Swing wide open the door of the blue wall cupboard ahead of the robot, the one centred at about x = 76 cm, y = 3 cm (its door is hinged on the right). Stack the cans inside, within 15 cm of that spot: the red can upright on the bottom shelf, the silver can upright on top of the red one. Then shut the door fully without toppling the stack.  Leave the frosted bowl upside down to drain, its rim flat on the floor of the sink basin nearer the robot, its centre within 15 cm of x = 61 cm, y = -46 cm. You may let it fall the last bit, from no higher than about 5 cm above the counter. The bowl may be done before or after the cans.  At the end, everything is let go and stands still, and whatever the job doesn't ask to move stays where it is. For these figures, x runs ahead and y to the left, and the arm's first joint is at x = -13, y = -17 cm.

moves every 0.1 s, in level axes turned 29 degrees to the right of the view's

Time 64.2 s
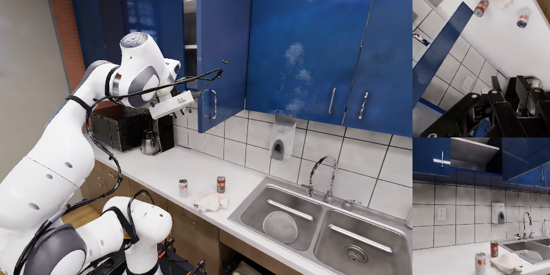C513 R417444346486571569427539444026e423478211

R476521518504507485500
R482517514503507487500
R485519517504507486510
R487521520505506485510
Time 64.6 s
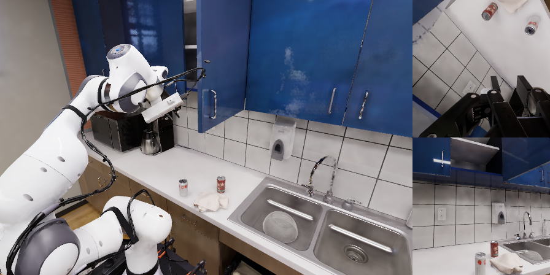C513 R408450351496571571431549447027e419479210

R485525524506505484508
R490521519505505487500
R490522521505505486507
R490522522506505485507
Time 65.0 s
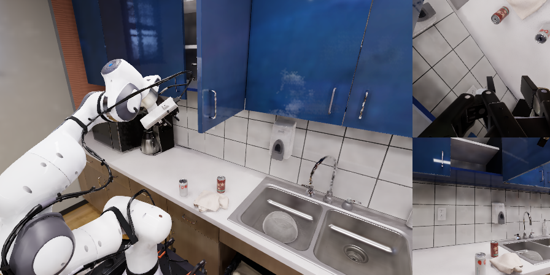C513 R402459359507567574439562450040e415480210

R487524526506504483506
R491519521505504486500
R491520523505504486508
R489520526506504485508
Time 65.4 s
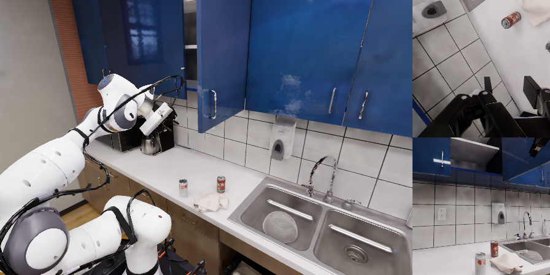C513 R397466365517562577448572454046e411480210

R485523530506504484507
R488519525505504487500
R487519527505503486507
R485519529505503485507
